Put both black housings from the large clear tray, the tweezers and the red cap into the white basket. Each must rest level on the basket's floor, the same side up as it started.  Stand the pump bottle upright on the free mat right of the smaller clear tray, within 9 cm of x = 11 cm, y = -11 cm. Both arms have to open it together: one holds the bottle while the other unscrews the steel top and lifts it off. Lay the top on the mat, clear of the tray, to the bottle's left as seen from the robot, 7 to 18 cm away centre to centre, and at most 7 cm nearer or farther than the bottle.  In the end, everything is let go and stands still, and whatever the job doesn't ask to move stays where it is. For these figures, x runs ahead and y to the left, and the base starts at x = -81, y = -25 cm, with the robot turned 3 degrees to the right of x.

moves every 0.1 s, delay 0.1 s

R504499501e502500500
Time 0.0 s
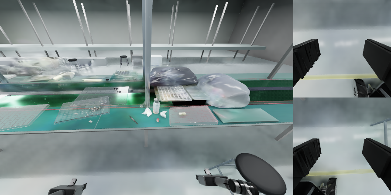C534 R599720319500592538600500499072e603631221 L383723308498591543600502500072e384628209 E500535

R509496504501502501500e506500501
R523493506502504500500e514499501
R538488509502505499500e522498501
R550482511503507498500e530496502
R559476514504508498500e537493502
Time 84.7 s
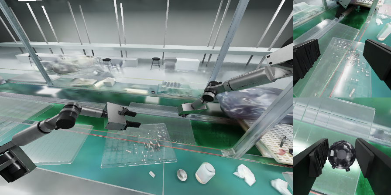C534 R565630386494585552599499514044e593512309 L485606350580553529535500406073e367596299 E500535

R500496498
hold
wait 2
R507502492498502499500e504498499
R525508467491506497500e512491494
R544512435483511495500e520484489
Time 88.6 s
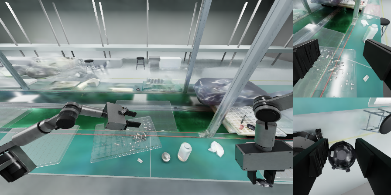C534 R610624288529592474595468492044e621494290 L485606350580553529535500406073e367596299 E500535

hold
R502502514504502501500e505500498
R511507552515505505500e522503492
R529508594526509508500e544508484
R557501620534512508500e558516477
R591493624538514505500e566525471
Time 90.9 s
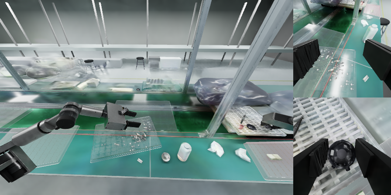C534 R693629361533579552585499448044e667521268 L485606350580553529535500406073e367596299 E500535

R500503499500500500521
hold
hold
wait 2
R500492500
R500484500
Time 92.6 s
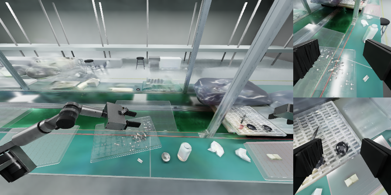C534 R689609354533578552585499448065e662505259 L485606350580553529535500406073e367596299 E500535

hold
hold
hold
hold
hold
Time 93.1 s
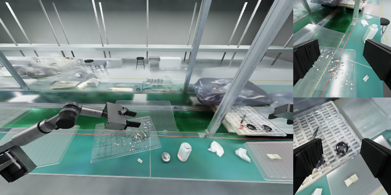C534 R689609354533578552585499448065e662505259 L485606350580553529535500406073e367596299 E500535

hold
hold
hold
hold
hold
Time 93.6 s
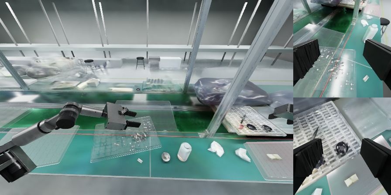C534 R689609354533578552585499448065e662505259 L485606350580553529535500406073e367596299 E500535

hold
hold
hold
hold
hold
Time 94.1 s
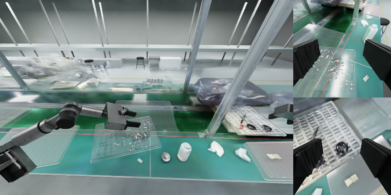C534 R689609354533578552585499448065e662505259 L485606350580553529535500406073e367596299 E500535

done
